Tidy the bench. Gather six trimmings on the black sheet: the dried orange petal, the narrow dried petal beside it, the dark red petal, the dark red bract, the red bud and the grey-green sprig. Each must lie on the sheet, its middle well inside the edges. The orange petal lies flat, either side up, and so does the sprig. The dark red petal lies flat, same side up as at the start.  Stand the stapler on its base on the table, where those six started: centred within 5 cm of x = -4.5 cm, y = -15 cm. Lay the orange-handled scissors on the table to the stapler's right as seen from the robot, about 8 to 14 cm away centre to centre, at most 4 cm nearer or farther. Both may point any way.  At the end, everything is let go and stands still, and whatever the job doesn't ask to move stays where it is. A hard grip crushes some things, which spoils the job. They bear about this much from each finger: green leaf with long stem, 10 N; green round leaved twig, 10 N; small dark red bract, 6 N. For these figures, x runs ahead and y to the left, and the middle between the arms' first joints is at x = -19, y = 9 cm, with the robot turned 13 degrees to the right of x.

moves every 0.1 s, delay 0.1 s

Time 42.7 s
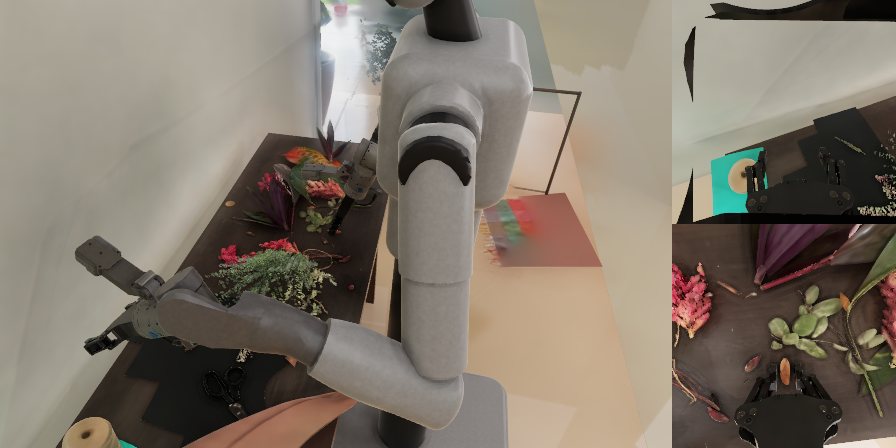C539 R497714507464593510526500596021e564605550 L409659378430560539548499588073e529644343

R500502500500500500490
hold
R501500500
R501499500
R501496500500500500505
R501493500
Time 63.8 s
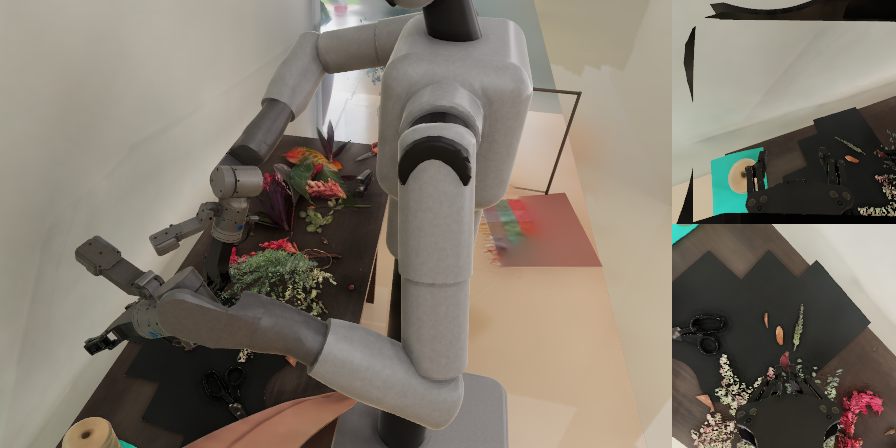C539 R435693425469593481443498582010e489597503 L409659378430560539548499588073e529644343

R505521484
R503519489499500501500e506521491
R502521489e508523491
R507523488498500499500
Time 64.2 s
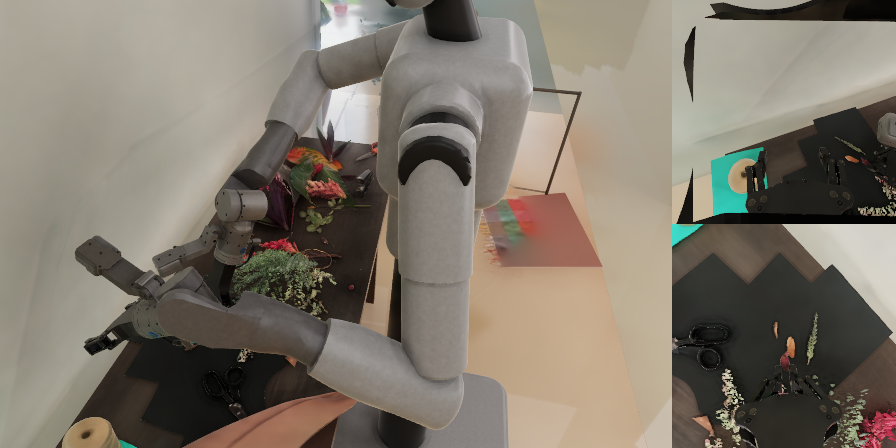C539 R435703419466592479444498582010e490604497 L409659378430560539548499588073e529644343

R505517489498500500500
R502512494
R503510495
R502510496
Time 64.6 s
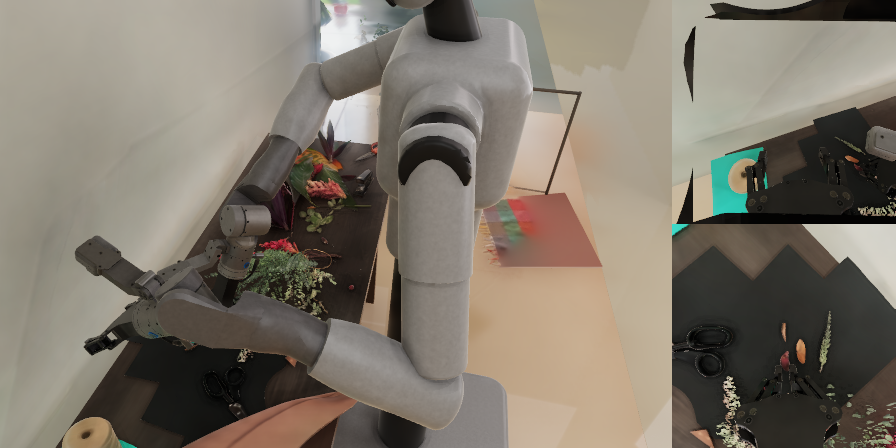C539 R436707417466591478444499583010e492609494 L409659378430560539548499588073e529644343

R503509496e506512497
R503508497e507513498
R504508497
R502508498
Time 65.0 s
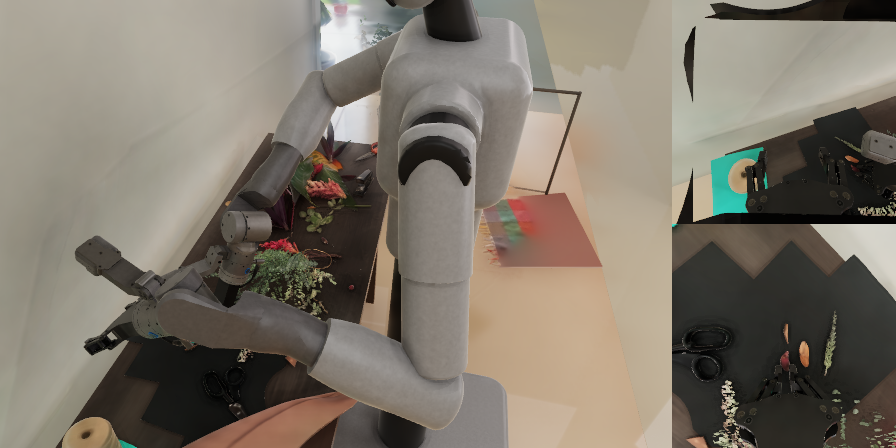C539 R436710416466591478443499582010e493612493 L409659378430560539548499588073e529644343

R502508497
R503505496
R503503497
R502501497e503505500
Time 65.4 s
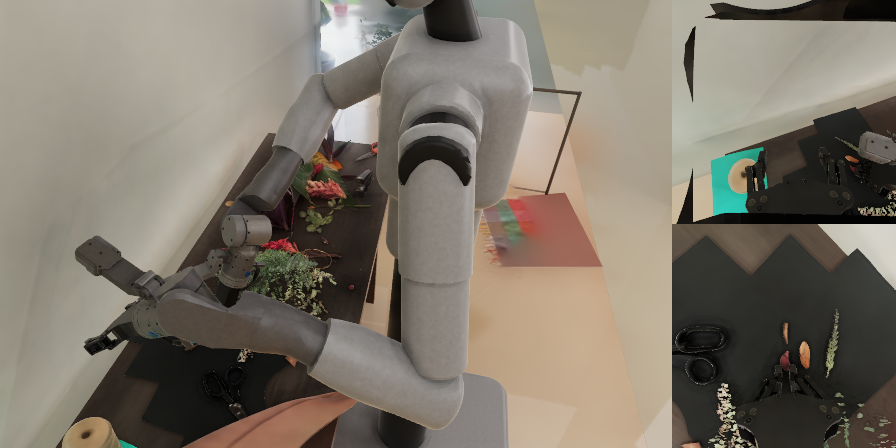C539 R436712416466591478444499583010e494613492 L409659378430560539548499588073e529644343

R502501497e503505501
R503501498
R502501500
hold
